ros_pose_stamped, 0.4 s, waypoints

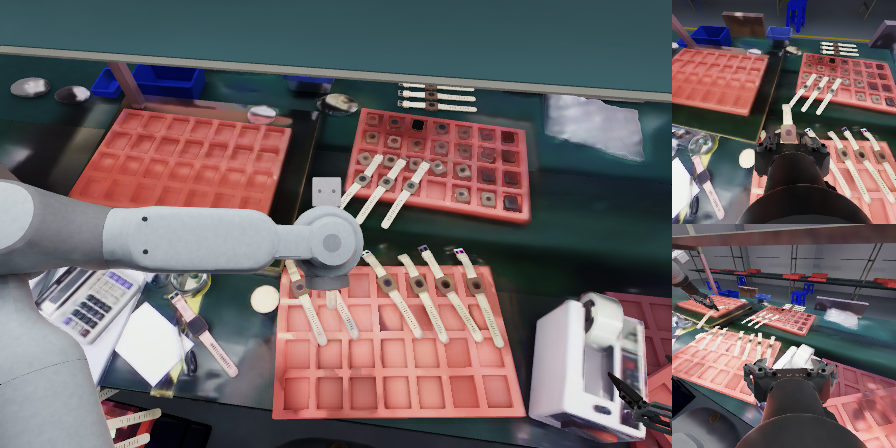R 299 -457 240, 78 27 -56, 36 -93 4, 101. L 498 60 191, 49 6 -87, 13 -99 0, 37. Camera 118 3 877, 52 6 -85, 11 -99 0
right_pose: {position: {x: 0.2994, y: -0.4568, z: 0.2398}, orientation: {x: -0.868, y: -0.169, z: -0.463, w: 0.068}}
right_gripper: {position: 0.1010}
left_pose: {position: {x: 0.4980, y: 0.0602, z: 0.1905}, orientation: {x: -0.965, y: -0.061, z: -0.256, w: 0.017}}
left_gripper: {position: 0.0370}

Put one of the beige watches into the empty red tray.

left_pose: {position: {x: 0.6344, y: 0.1303, z: 0.1945}, orientation: {x: -0.940, y: -0.046, z: -0.338, w: -0.019}}
left_gripper: {position: 0.0256}
